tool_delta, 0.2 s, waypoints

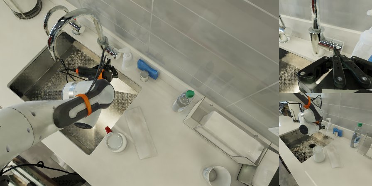R -144 845 389, 17 38 91, 98 0 -19, 0. Camera 940, 0 96 27, 100 0 0

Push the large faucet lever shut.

R509503504500500500501
